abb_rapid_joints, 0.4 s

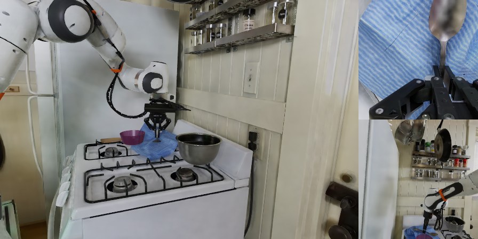R joints 7 27 10 -98 2 132 -42, 663 210 92, 8 13 -99, -83 56 1, 10. Camera 74 -656 361, 63 75 -18, 77 -64 4
MoveAbsJ [7.2,27.4,9.9,-98.5,1.6,131.8,-41.5], vmax, fine, tool0;
g_MoveTo 10.0;

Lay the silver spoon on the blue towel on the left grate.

MoveAbsJ [7.3,28.5,9.9,-98.7,1.6,133.1,-41.7], vmax, fine, tool0;
g_MoveTo 2.4;
